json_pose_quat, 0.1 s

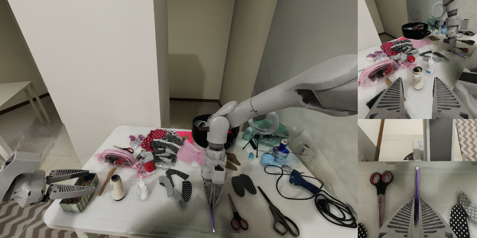R 230 -111 19, -34 2 -94, 7 100 0, 7. L 209 349 171, 53 -63 -57, -76 -65 0, 79. Base. Camera -119 28 616, 87 0 -49, 1 -100 1
{"right": {"position": [0.230, -0.111, 0.019], "rotation": [0.171, -0.035, -0.985, -0.004], "gripper": 0.007}, "left": {"position": [0.209, 0.349, 0.171], "rotation": [0.194, 0.804, -0.373, 0.420], "gripper": 0.079}, "base": [0.000, 0.000, 0.000]}

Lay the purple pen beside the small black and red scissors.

{"right": {"position": [0.229, -0.110, 0.019], "rotation": [0.171, -0.032, -0.985, -0.003], "gripper": 0.038}, "left": {"rotation": [0.194, 0.805, -0.372, 0.419], "gripper": 0.080}}
